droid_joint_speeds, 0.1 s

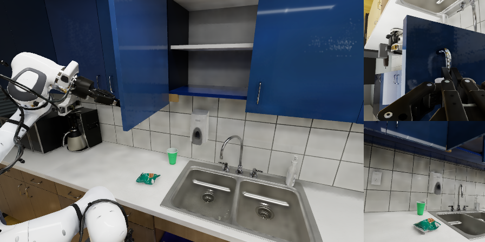R joints -33 -83 27 -124 -10 93 36, 198 38 659, 46 -76 -47, 85 52 -1, 8. Camera -361 -432 824, 88 34 -32, 36 -93 0

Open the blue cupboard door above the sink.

[0.00, 0.01, -0.01, 0.01, 0.00, -0.02, 0.00, 0.61]
